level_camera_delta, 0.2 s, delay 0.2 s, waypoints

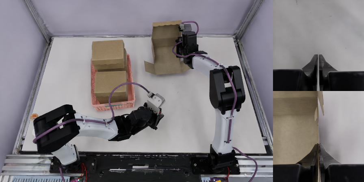R 213 858 747, -6 52 85, 100 -1 8, 2. L 94 859 374, 71 39 59, 69 -18 -70, 2. Camera 956, -2 87 50, 100 2 0

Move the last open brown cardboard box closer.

R547491440499501500498 L500499500499500500501
